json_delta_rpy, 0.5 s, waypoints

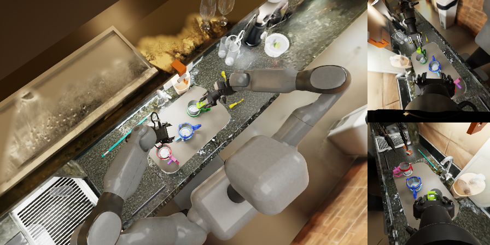R 420 -211 160, 26 48 -84, 91 -42 4, 34. L 376 17 244, 4 -49 -87, -89 37 -25, 57. Camera 132 133 1272, 23 -18 -96, -62 -79 0

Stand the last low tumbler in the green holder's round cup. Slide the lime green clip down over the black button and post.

{"right": {"position": {"x": 2.6, "y": -16.2, "z": -2.4}, "rotation": {"roll": -1.0, "pitch": 2.1, "yaw": -10.0}, "grip": 0.00}, "left": {"position": {"x": 0.1, "y": 0.1, "z": -0.1}, "rotation": {"roll": -0.1, "pitch": 0.0, "yaw": 0.0}, "grip": 0.65}}
